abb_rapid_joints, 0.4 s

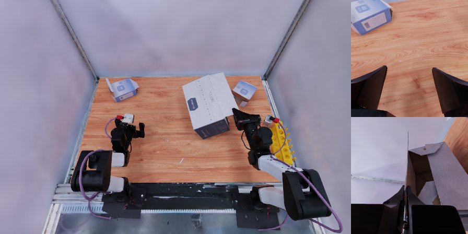R joints 9 72 19 57 -2 83, 366 -206 213, 98 19 5, 7 -12 -99, 3. L joints 3 80 10 59 9 4, 347 298 83, 97 -11 -20, -12 -99 -4, 87. Camera -146 34 953, 53 5 -85, 6 -100 -2
T_ROB_R: MoveAbsJ [9.5,72.0,18.7,56.8,-1.7,82.8], vmax, fine, tool0;
T_ROB_R: g_MoveTo 2.8;
T_ROB_L: MoveAbsJ [2.8,80.2,10.1,58.8,8.9,4.2], vmax, fine, tool0;
T_ROB_L: g_MoveTo 87.4;

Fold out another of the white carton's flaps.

T_ROB_R: MoveAbsJ [6.5,71.8,21.0,53.6,-9.3,57.3], vmax, fine, tool0;
T_ROB_R: g_MoveTo 0.0;
T_ROB_L: MoveAbsJ [2.8,80.3,10.5,58.5,9.7,4.4], vmax, fine, tool0;
T_ROB_L: g_MoveTo 86.5;
